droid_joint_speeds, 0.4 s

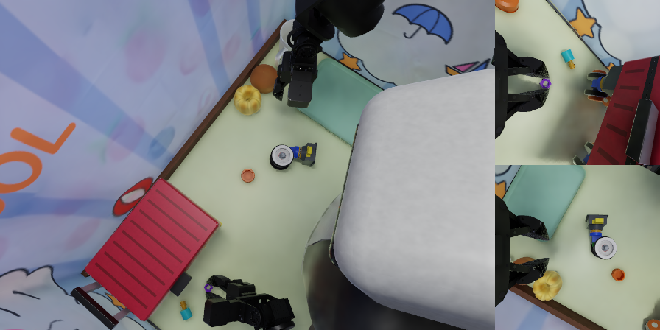R joints -133 -56 162 -132 -22 23 39, 303 -266 127, -4 8 -100, 88 47 0, 38. L joints 54 30 -14 -132 46 4 56, 187 291 14, 57 33 -76, 50 -86 0, 22. Camera 200 85 871, 12 -17 -98, -82 -58 0

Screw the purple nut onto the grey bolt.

[-0.03, 0.04, 0.06, 0.03, 0.21, -0.20, 0.04, 0.59, 0.12, 0.07, -0.03, -0.20, -0.12, 0.00, 0.06, 0.92]
